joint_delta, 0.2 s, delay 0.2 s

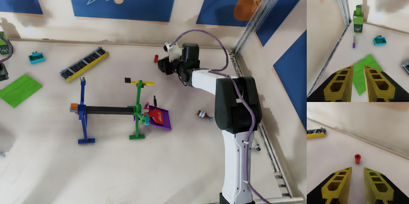R joints 7 138 96 11 -20 -12, 629 -173 45, 75 44 -49, 51 -86 1, 24. L joints 14 107 74 -10 -3 -4, 495 435 109, 68 22 -70, 33 -94 2, 20. Camera -1 -2 699, 53 -14 -84, -8 -99 12

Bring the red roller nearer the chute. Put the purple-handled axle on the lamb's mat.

R500500500500500500501 L522637629468514523499
